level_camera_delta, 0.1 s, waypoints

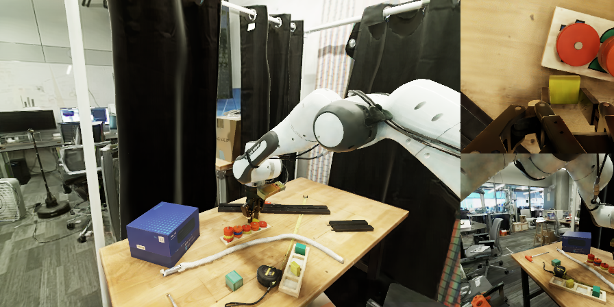R 88 517 874, -1 100 0, -72 -1 -69, 31. Camera 532, -1 24 97, 100 2 0

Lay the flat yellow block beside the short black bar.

R507476494500502499487
